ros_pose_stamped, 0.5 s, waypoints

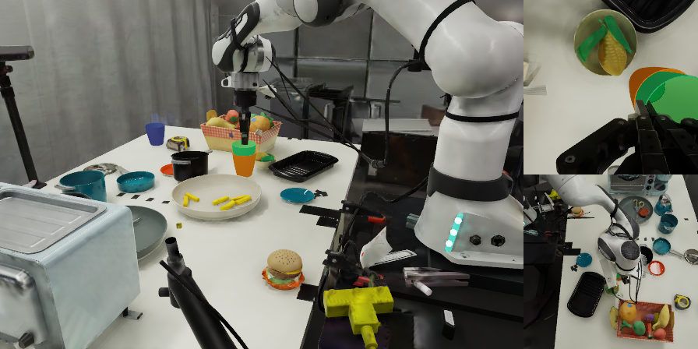R 594 -409 106, -4 13 -99, -30 94 14, 3. Camera 118 756 503, 31 -87 -38, -94 -34 0
pose: {position: {x: 0.5938, y: -0.4088, z: 0.1060}, orientation: {x: 0.152, y: -0.986, z: -0.067, w: 0.010}}
gripper: {position: 0.0029}

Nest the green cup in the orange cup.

pose: {position: {x: 0.5948, y: -0.4098, z: 0.1046}, orientation: {x: 0.153, y: -0.986, z: -0.064, w: 0.008}}
gripper: {position: 0.0263}
